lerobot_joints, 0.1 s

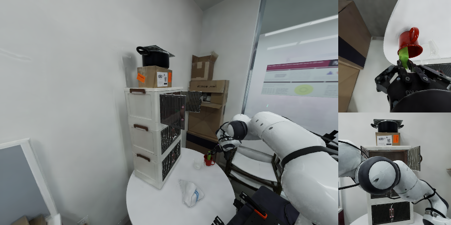R joints -35 75 -7 -68 82 138 -123, 642 -412 121, 65 22 -73, -32 95 0, 25. Camera 71 404 831, 84 -48 -26, -50 -87 -2
{"j1.pos": -34.9, "j2.pos": 75.0, "j3.pos": -7.5, "j4.pos": -68.3, "j5.pos": 82.0, "j6.pos": 138.2, "j7.pos": -122.7, "grip.pos": 28}

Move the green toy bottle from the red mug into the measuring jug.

{"j1.pos": -33.5, "j2.pos": 62.5, "j3.pos": -8.2, "j4.pos": -80.8, "j5.pos": 81.1, "j6.pos": 138.2, "j7.pos": -122.6, "grip.pos": 0}
